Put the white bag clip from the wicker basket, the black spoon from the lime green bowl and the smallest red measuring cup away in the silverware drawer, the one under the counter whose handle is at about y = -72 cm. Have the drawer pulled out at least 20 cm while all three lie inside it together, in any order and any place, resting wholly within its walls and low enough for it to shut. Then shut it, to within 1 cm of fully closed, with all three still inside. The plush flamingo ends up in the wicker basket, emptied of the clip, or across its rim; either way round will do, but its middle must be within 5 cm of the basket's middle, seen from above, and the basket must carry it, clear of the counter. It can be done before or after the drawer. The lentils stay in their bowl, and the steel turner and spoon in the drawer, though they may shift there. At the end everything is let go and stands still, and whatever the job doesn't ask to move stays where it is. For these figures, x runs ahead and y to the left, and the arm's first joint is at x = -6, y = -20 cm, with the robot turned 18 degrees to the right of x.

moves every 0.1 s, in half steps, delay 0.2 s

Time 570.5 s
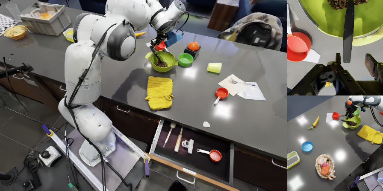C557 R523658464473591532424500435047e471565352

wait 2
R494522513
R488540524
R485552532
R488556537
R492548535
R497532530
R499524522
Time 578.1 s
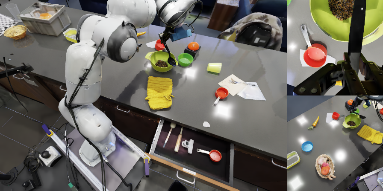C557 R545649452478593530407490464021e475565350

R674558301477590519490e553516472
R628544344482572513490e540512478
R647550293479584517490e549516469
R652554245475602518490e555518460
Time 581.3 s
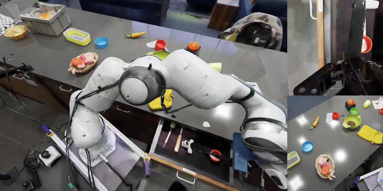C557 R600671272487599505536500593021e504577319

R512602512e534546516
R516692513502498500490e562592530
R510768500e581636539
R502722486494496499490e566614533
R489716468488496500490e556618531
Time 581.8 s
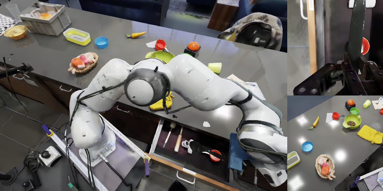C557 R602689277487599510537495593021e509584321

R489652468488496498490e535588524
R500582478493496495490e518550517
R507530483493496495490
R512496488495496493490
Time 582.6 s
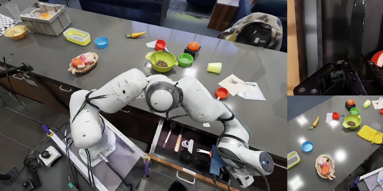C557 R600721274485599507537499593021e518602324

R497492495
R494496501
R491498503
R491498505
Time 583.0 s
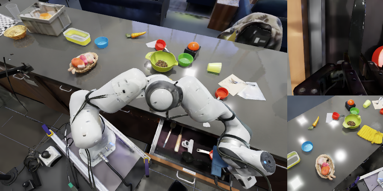C557 R601720272487599505536500593021e517602325

R495498503
R498498502
hold
hold
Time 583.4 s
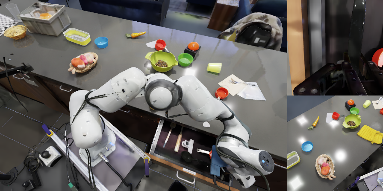C557 R600720273487599505536500593021e517601325

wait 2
R502514500
R502524500
R502530500
R502536498
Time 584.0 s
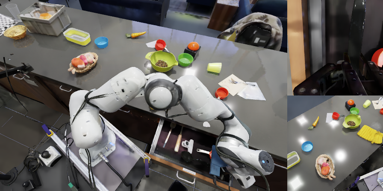C557 R600720273487599505536500593021e517601325

R503532496498500502517
R505526495498500502517
R507520495498500500517
R509516495500500500510
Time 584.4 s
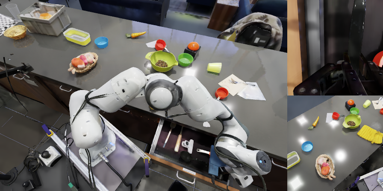C557 R599722273487599505536500593027e517601326

R509514495
R507514497
R507512495
R509510495
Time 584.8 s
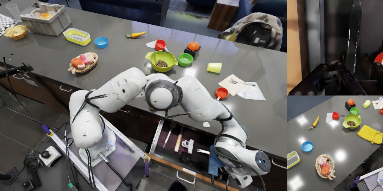C557 R599723273487599505536500593037e517602325

R509506497
R506504499
hold
hold
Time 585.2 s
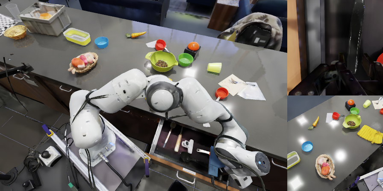C557 R600724272487599505536500593037e518603325

R500456502
R498412502
R496372501
R487342504
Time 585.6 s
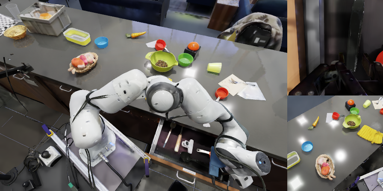C557 R602722272488599505536500593037e517602325

R480374509
R474418512
R468462511499504506500
R463490506499504508500
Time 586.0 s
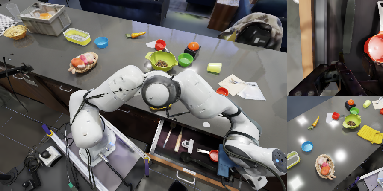C557 R605704272490599506535498594037e515596325

R469498505497502508500
R481494505
R493490503
R500488500
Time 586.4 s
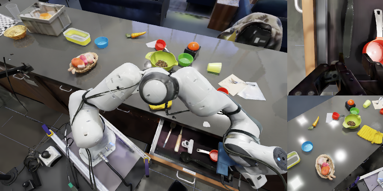C557 R600704272486599505536501593037e514593326

R502490498
R503494496
hold
R504504499
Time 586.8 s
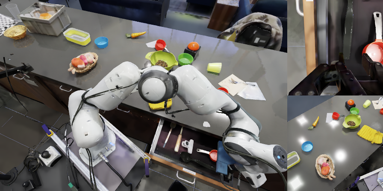C557 R600702273486599504536501593037e513592326

R504504499
R504504499
R504504499
R504504499
R504504499
R504504501
R504504501
R504504501
R504502499
R504502499
R504502499
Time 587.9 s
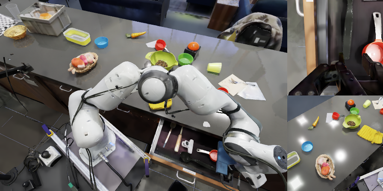C557 R600702273486599505536500593037e513592326

hold
hold
hold
hold
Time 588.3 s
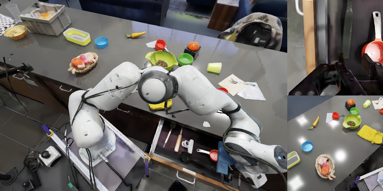C557 R600703273487599505536500593037e513592326

hold
hold
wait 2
R474496486507500495462
R448492471514502490462
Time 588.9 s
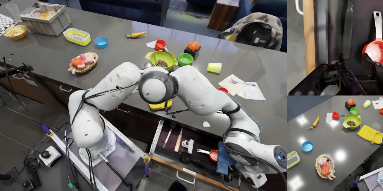C557 R600703273486599505536501593037e513592326

R423488461520502487465
R428484468521504485475
R421480473523504481485
R418480479524504479495
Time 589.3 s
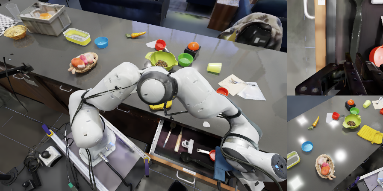C557 R593704266488599509535495593005e512589323

R410484478526504478500
R423486486521504481500
R422490483521506481500
R422496481522506479500
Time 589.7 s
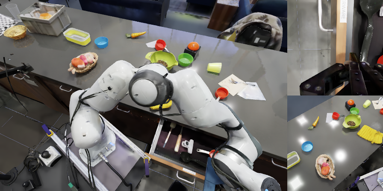C557 R583702260494598520535484592000e508582318

R415500476524506479500
R428502480519506481500
R429508478519506481500
R430514483522504479500
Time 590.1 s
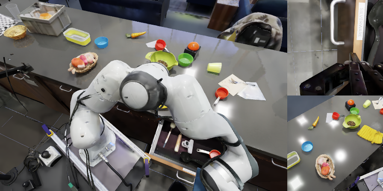C557 R572703254500596529535473590000e505578313

R424522482526504478500
R437518490523504481500
R450534496526506480500
R467552503526506480500
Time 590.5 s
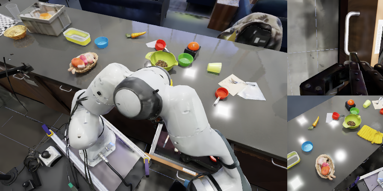C557 R562707248507592538534462586000e504576305

R473572506528506478500
R477566502521504483500
R486578502516504488500
R499586504512504490500
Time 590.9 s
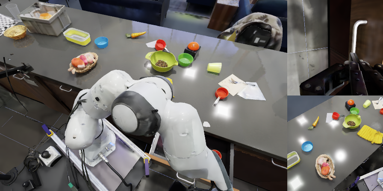C557 R556714247516586549531448580000e505579297

R509568508507502493500
R512558516505502495500
R515548523
R519528533
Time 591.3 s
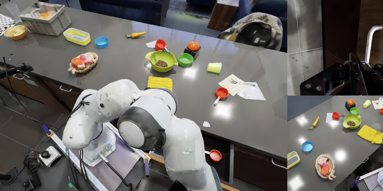C557 R556724248519582553530443577000e508585292

R520516540
R520508542
R517504543
R519502556496504499500
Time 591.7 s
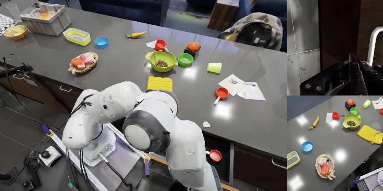C557 R559727253519581556528441576000e510588293

R520502568496506501500
R524498589498508502500
R530494606498508500500
R534490615498508500500
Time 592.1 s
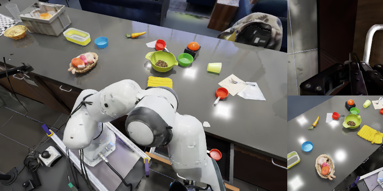C557 R562728259518582555527442577000e511588297

R527486599500508500500
R525482599500508500500
R523482595500510500500
R523482597498510500500
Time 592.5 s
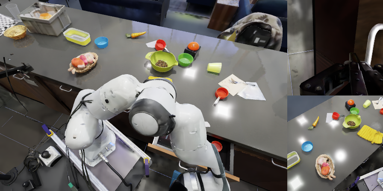C557 R568729273518582555526442577000e511587304

R516484579498510500500
R517482584498510500500
R518482588498510500500
R521484595498510500500
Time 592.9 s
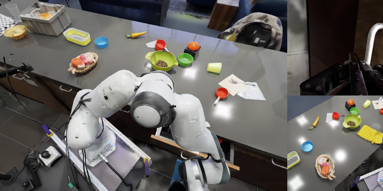C557 R572729285518582555526442577000e511585309

R515484581500510500500
R517484586500510500500
R518484588500510500500
R519484586498510500500
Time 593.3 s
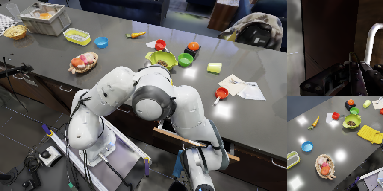C557 R577729296518582555527442577000e510584314

R516484577498510500500
R513484571498510500500
R509484560500508500500
R507486548498508500500
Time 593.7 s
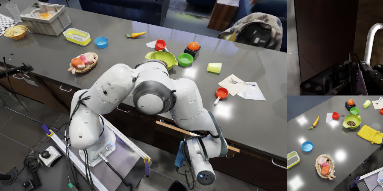C557 R581728307518582555527442577000e509583318

R504488537498510500500
R500492522498510500500
R499494518498510502500
R497494516498510502500
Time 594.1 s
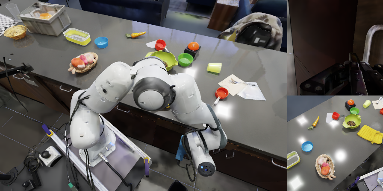C557 R583727314519581555526442577000e509583321

R499494516496510501500
R501496520496508501500
R502494525496508501500
R500494524498508500500
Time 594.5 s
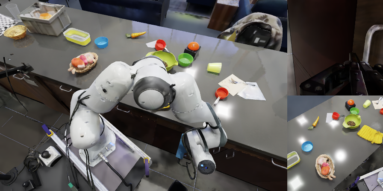C557 R583727315519581555527442577000e508583322

R499494518498508500500
R498494514498508500500
R495494507498508502500
R495494505498508502500
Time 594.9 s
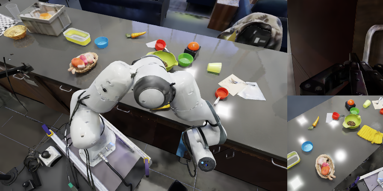C557 R584727317519581555527442577000e508583322

R495494505498508502500
R493494505498508500500
R493494507
R491494507
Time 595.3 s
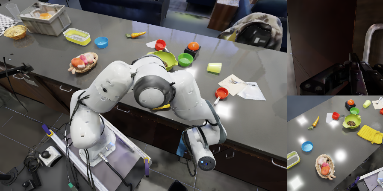C557 R584727317520582554529443577000e508583323

R491494505
R493494505
R497494504
R499496504
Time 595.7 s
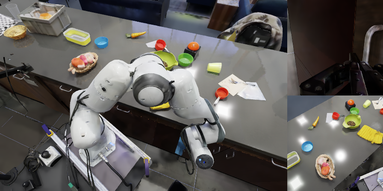C557 R584727318521582553530443577000e507582323

R499496504
R501496504
R491484480500498500540
R483470457500498500540
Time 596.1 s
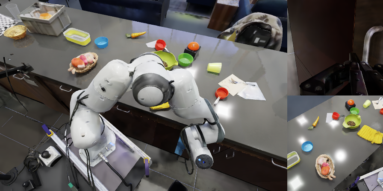C557 R583727318521582553530443576000e507581323

R475460439502498500540
R480458446502496498540
R471442430502496500540
R459432412500496502540
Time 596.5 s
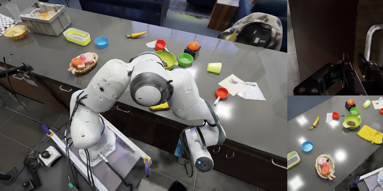C557 R582723313522582553531443576030e505578322

R461448425500496502540
R468468444500498502539
R476490470499498504530
R480508483499496506520
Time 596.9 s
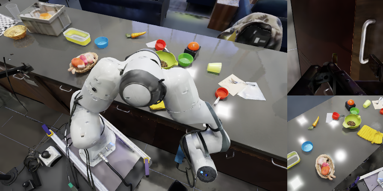C557 R580713304523581554530442575068e501573318

R484514485497494506511
R487516482497494506500
R491514482
R495512483
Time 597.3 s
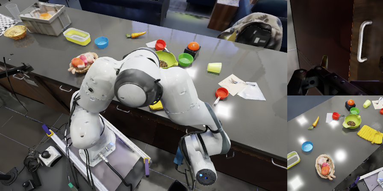C557 R578713304522581554529442576088e500572317

R500510486
R504508490
R507504495
R508502499
